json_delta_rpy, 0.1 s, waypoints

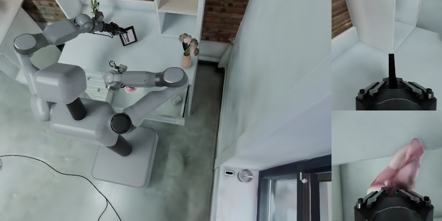R 334 -105 426, 34 -5 -94, -14 -99 0, 10. L 682 2 513, 41 -62 -67, -83 -55 0, 13. Camera -256 -545 1764, 32 13 -94, 19 -98 -7

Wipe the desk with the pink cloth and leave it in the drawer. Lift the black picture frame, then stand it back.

{"right": {"position": {"x": -33.1, "y": -20.1, "z": -46.0}, "rotation": {"roll": 0.1, "pitch": 2.3, "yaw": -3.6}, "grip": 0.00}, "left": {"position": {"x": 25.4, "y": -64.8, "z": 0.4}, "rotation": {"roll": -0.1, "pitch": -0.3, "yaw": -1.6}, "grip": 0.00}}
